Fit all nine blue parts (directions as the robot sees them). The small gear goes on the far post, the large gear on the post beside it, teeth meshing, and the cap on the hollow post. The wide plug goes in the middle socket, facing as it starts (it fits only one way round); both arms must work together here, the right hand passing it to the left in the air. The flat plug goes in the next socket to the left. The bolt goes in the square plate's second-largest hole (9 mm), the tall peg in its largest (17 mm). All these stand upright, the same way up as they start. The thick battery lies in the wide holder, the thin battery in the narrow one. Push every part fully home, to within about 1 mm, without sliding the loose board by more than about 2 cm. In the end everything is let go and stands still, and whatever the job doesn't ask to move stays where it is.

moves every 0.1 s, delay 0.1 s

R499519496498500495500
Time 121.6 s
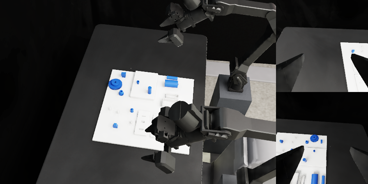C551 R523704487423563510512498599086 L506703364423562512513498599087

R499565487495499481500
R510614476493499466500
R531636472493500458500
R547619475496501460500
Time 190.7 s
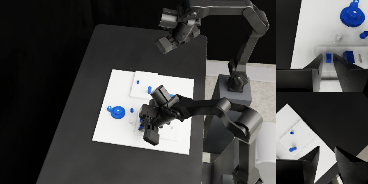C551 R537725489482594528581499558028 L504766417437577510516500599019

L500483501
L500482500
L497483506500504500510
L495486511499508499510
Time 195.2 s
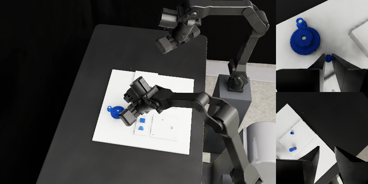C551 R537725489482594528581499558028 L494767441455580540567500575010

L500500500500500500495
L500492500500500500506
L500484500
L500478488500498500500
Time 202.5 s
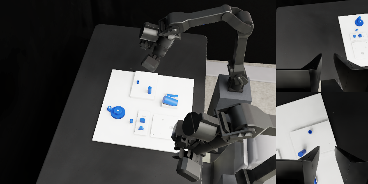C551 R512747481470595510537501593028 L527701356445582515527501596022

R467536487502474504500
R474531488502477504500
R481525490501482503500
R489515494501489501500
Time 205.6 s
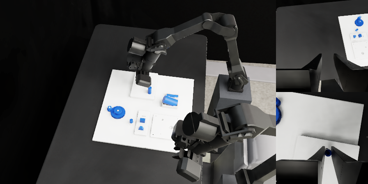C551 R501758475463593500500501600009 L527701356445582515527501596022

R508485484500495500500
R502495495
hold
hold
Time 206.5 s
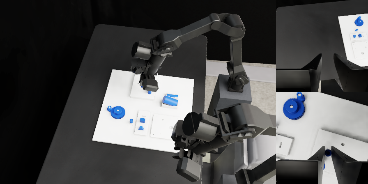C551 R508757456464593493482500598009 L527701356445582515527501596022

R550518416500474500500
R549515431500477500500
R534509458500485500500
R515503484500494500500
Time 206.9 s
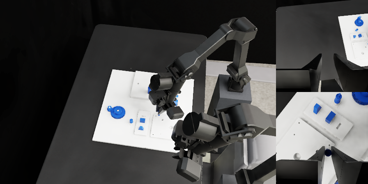C551 R525762429468593482453500588009 L527701356445582515527501596022

R503500498
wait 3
R500501499
hold
R500503500
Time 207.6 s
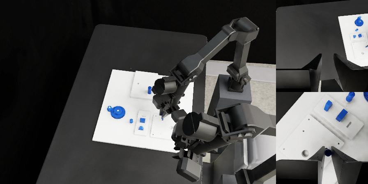C551 R526762428467593482452500588009 L527701356445582515527501596022

R500505499
R500505500
R500504500
R501505500
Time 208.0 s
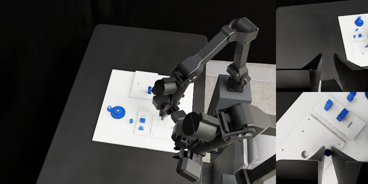C551 R526764428467593482452500588009 L527701356445582515527501596022

R500500500
hold
hold
hold
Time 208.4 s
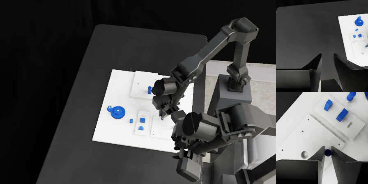C551 R526764428467593482452500588009 L527701356445582515527501596022

hold
R501500500
R502498501500500501500
R501498500
R501500501
R500502500
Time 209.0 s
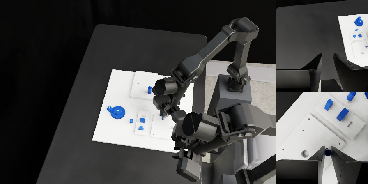C551 R526763428467593482452500588009 L527701356445582515527501596022

R500504500
R500502499
R500504500
R500504500
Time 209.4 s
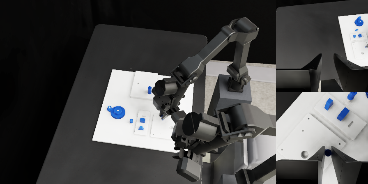C551 R526764428467592482452500588009 L527701356445582515527501596022

R500504500
R500504500
R500504500
R500504500
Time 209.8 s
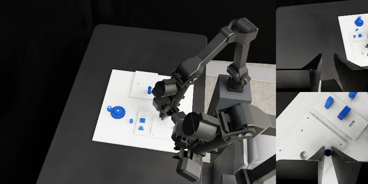C551 R526766428467592482452500588009 L527701356445582515527501596022

R500502500
R500500500
R500500500
hold
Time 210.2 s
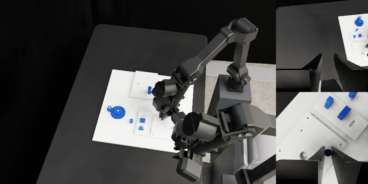C551 R526766428467593482452500588009 L527701356445582515527501596022

hold
R500500500500500500514
R500500500500500500512
R500500500500500500507
R500499500
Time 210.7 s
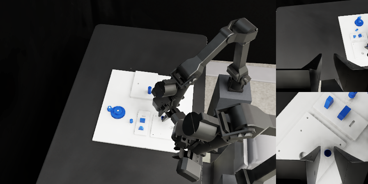C551 R526766428467593482452500588020 L527701356445582515527501596022

R500488500
R500477499
R500479499
R500486500
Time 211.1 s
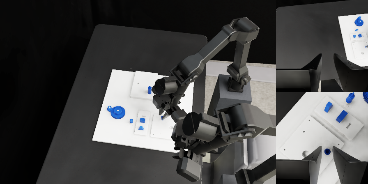C551 R526760428467593482452500588020 L527701356445582515527501596022

R497486510500503500500
R493482519500506500500
R491480523500507500511
R491480523500507500511
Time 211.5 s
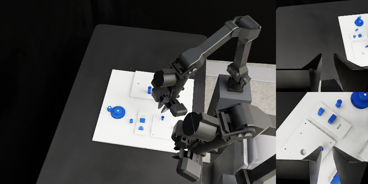C551 R524754433466593484458500591026 L527701356445582515527501596022

R495487513500504500506
R498495504
hold
hold
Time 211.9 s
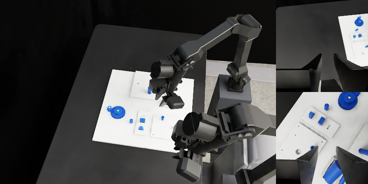C551 R522751436465593485461500592033 L527701356445582515527501596022

hold
R493504516500505500500
R477511550500516499500
R470518580500524499500
R478515571500521499500
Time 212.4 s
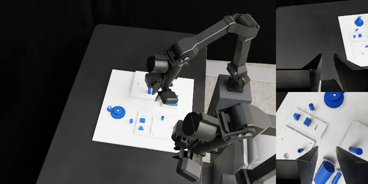C551 R515754454464593492479501598033 L527701356445582515527501596022

R491507533500510500500
R498501506
hold
hold
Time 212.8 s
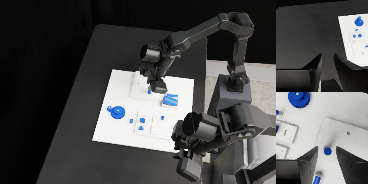C551 R513756462463593495488500599033 L527701356445582515527501596022

hold
R500506501
R500512501
R501516501
R501515500
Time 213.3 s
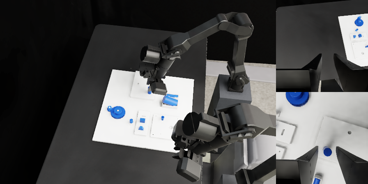C551 R513760462463593495488500599033 L527701356445582515527501596022

R500511500
R500506500
R500503500
R500502500501500500495
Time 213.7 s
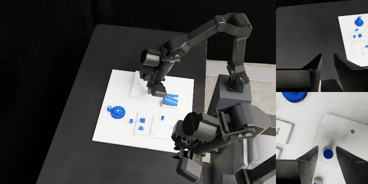C551 R513763463463593495488500599033 L527701356445582515527501596022

R500501500501499500495
R500500500500499500490
R500500500500500500490
R500500500500500500490
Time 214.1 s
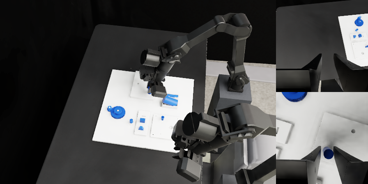C551 R513763463463593495488500599015 L527701356445582515527501596022

R500500500500500500492
R500500500500500500495
R501500500500500500493
R500500500500500500495
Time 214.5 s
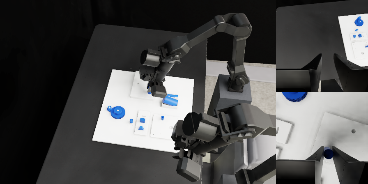C551 R513763462463593495488500599013 L527701356445582515527501596022

R500501500500500500495
R500494500500500500505
R500489500
R500484500
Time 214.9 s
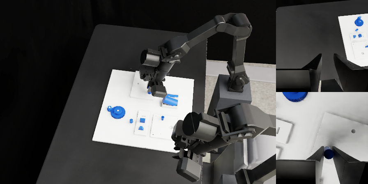C551 R513761462464593495488500599012 L527701356445582515527501596022

R500482500
R505473488500496500500
R511464476500492500500
R514459470500491500500
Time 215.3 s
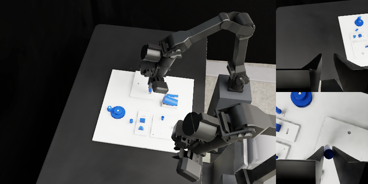C551 R515751458464593494483500599012 L527701356445582515527501596022

R514460471500491501500
R514460470500490500500
R514460470500490500500
R508476483500495500500
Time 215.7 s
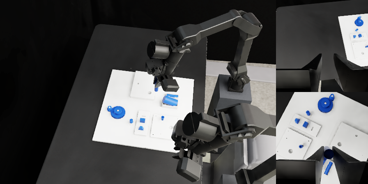C551 R521735446465593489470500595012 L527701356445582515527501596022

R502492495
hold
hold
R501506493500498500500
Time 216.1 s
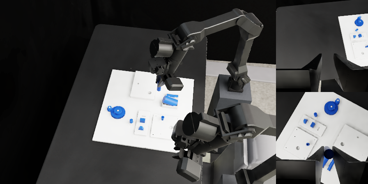C551 R521733445465593488468500595012 L527701356445582515527501596022

R504522476500493500500
R510541457500487500500
R520553446500484500500
R528554447500483500500
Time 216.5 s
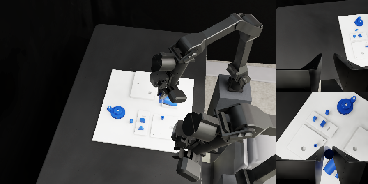C551 R525746430467593483454500589012 L527701356445582515527501596022

R530547457500485500500
R522531473500490500500
R509512489499496500500
R501502498
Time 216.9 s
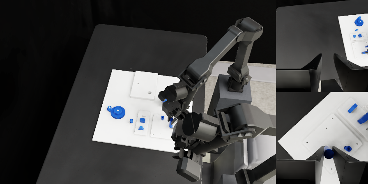C551 R534760418470593478441500581012 L527701356445582515527501596022

hold
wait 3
R500501500
R500502501
R500503500
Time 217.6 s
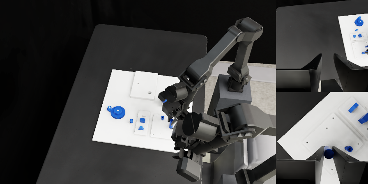C551 R534760418470593478442500581012 L527701356445582515527501596022

R500505500
R500505500
R500504500
R501504500
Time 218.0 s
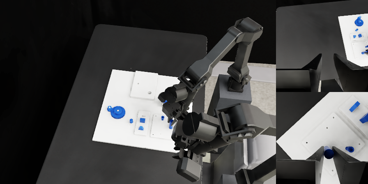C551 R534761418470593478442500581012 L527701356445582515527501596022

R501505500
R500505500
R500504500
R500503500
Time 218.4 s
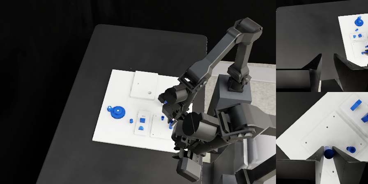C551 R534763418470593478442500581012 L527701356445582515527501596022

hold
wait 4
R500500500501500500514
R500500500501500500513
R500499500500500500508
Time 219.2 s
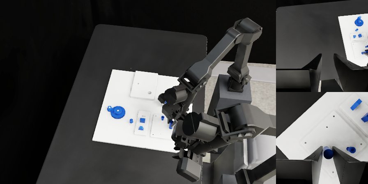C551 R534763418470593479442500581028 L527701356445582515527501596022

R500498500
R500491500
R500485500
R500479500
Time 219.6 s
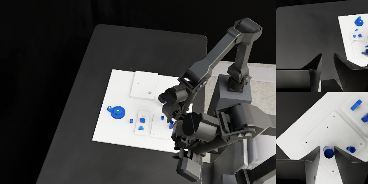C551 R534760418470593478442500581025 L527701356445582515527501596022

R500478500
R512471509
R523464517
R529462522
